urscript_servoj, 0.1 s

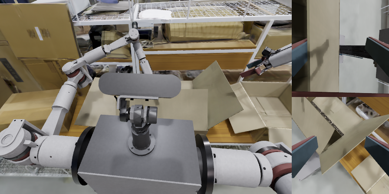R joints 64 23 -33 -95 134 79 -25, 464 -403 583, 37 53 -76, 81 -58 0, 78. L joints -10 87 -13 -66 -135 93 6, 438 -25 426, -53 -41 -74, -80 -5 60, 77. Torso joints 631. Base. Head 0 47. Camera -130 -41 981, 71 10 -70, 10 -99 -3
servoj([1.1176, 0.4072, -0.5790, -1.6564, 2.3303, 1.3718, -0.4435]) # right
rq_move(1) # right
servoj([-0.1753, 1.5247, -0.2310, -1.1604, -2.3504, 1.6288, 0.1000]) # left
rq_move(3) # left
set_torso([0.631])
set_base([0.000, 0.000, 0.0000])
set_head([0.0003, 0.8190])

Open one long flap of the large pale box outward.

rq_move(0) # right
servoj([-0.1850, 1.5223, -0.2387, -1.1873, -2.3577, 1.6178, 0.0732]) # left
rq_move(0) # left
set_base([0.000, 0.000, 0.0001])
set_head([0.0002, 0.8167])
